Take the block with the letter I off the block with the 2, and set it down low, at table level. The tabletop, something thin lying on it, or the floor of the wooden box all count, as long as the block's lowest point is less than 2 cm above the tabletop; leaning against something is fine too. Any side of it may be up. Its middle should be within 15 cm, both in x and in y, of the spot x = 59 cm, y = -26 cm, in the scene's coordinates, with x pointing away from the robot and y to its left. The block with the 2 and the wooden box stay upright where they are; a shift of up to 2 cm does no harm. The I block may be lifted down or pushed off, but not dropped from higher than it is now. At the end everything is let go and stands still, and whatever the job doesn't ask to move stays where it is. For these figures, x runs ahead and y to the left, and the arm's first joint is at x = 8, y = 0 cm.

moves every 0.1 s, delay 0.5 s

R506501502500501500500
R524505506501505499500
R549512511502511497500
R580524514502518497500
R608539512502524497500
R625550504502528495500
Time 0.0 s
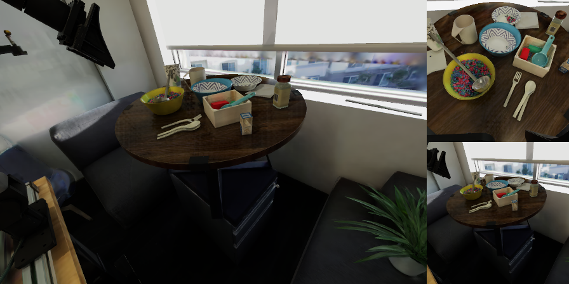C537 R429521370550569552572500431074

R630554492503530493500
R628552480505530491500
R619551471505529490500
R605547465505526490500
R584539467504522490500
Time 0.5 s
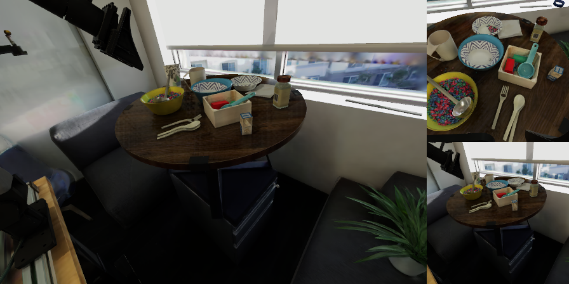C537 R460531373563566541554500416074

R558527477503516492500
R535515489502509494500
R519509497501505497500
R512508499500503499500
R509512498
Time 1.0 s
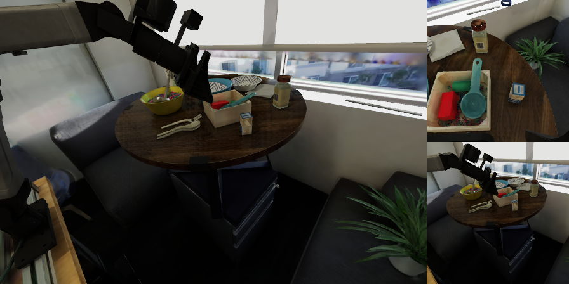C537 R497550362577560521526500403074

R507517497498502502500
R506521497498502503500
R504520497498502503500
R503516497498502503500
R501508497
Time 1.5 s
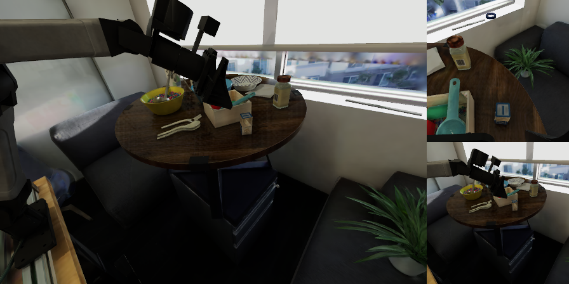C537 R504549360583553518520502402074

R500502497
R499500498
R499499498
hold
hold
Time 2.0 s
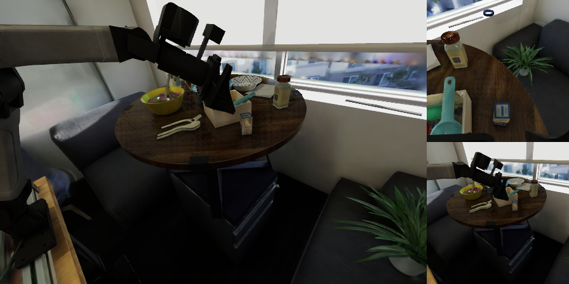C537 R506554359582555515518500402074

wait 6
R505505500500500500474
R511511499500500500474
R519519500500500500486
R524524501500499500508
R525524504
R520518506
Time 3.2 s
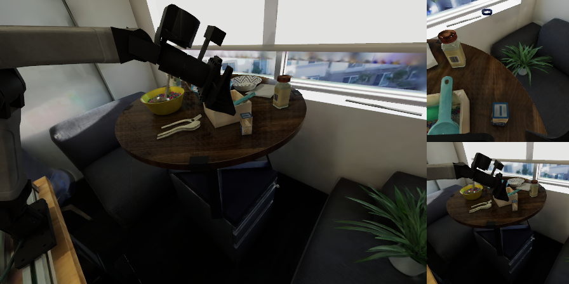C537 R506554359582555515517500402062

R518509508502497497500
R517503509502497496500
R517501509502497496500
R516503509502497496500
R514506508501497497500
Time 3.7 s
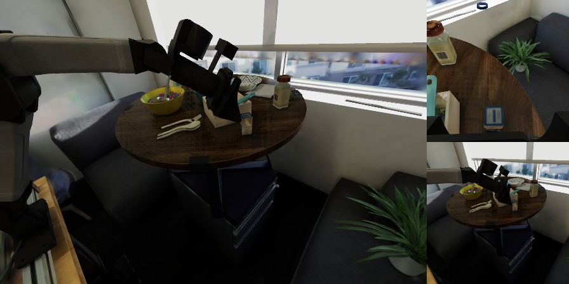C537 R512564357580559511515499401047

R513508508501497498500
R513508508501497498500
R511506507501497498500
R509503506501497498500
R508501506501497498500
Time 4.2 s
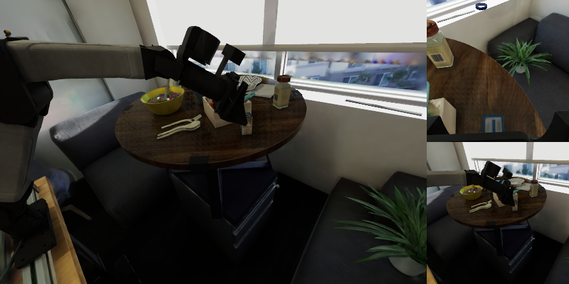C537 R515564358581557512514500401047

R507500506501497497500
R506501506501497498500
R505503506501496498500
R504504505501497499500
R503503504
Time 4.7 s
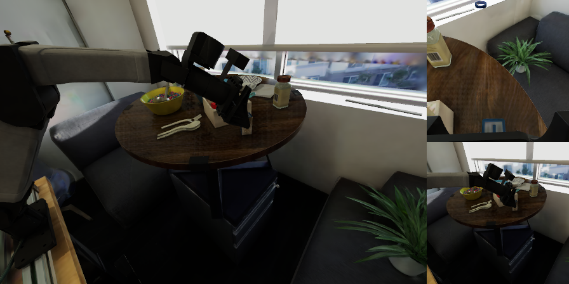C537 R517566358581557511514500401047

R502503502
hold
hold
R501496500
R501496500
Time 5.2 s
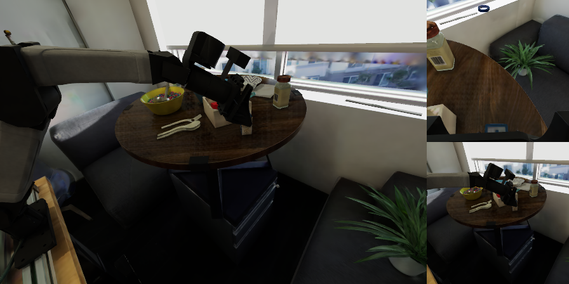C537 R518566359582556514516501401047

R500497500
hold
hold
hold
R499500499500500500460
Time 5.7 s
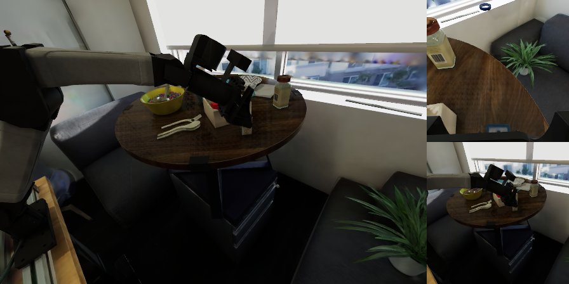C537 R518567360582556515517501401047

R499501499500500500460
R499500499500500500466
R499501499499500500475
R499501499499500500475
R499501499500500500475
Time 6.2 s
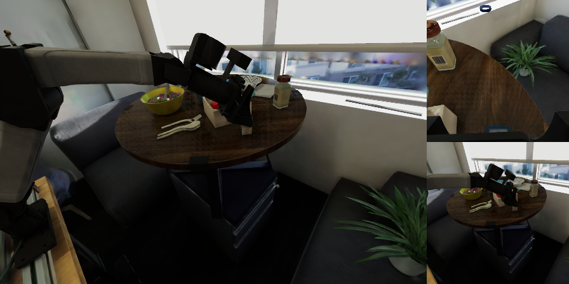C537 R518567360582555515517501401034

R499483500
R498466500
R492457497
R484458494
R467485488498500505490
R452499483497500507490
R446499480498500504490
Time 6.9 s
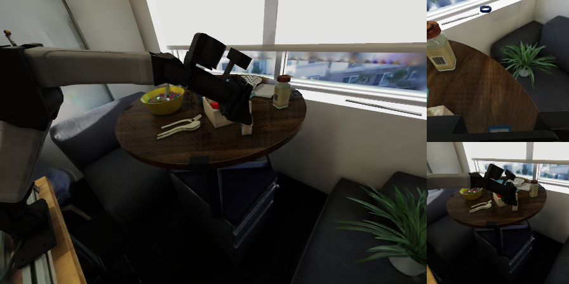C537 R519564360582555515517501402026

R461499486
R479499494503500493490
R492502500503500491490
R496501502503500492490
R499498503503500493490
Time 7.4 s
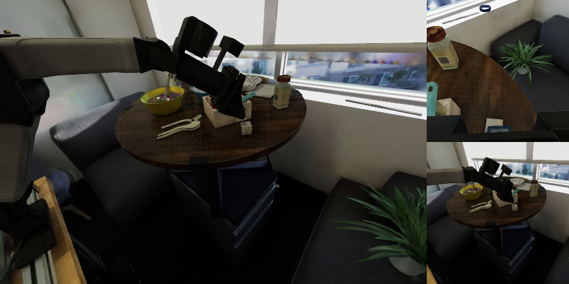C537 R508563355578561513517499402026

R502491504503500492490
R504487504503500492490
R502489504503500493490
R500491503502500495490
R498494502501500497490
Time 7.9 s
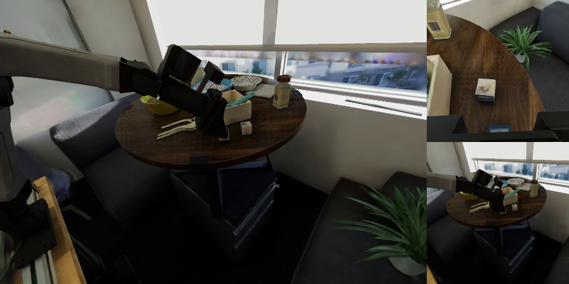C537 R500574352578562513517499402026

R496497501
R495500501
R495503501
R493503500
R492504500
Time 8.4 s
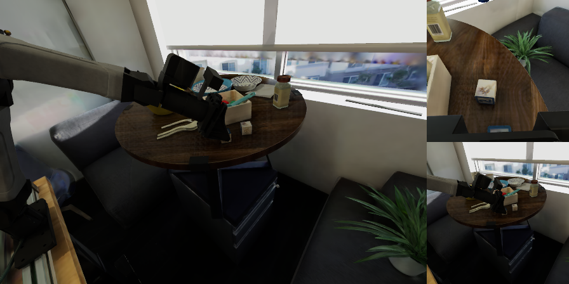C537 R502574353582556515517500402026

R491504500
R491504499
R491504499499500503490
R491504499499500503490
R491504499499500503490
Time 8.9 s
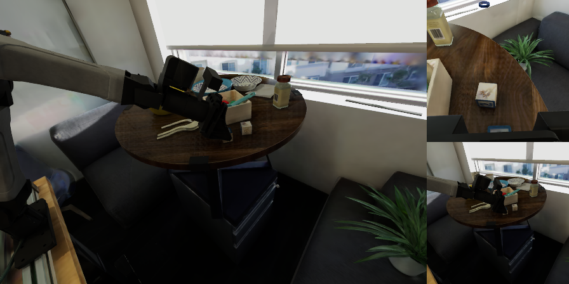C537 R503574354583553515517501402026

R491504499499500503490
R493504499499500503490
R495504499499500503490
R496503499
R496503498
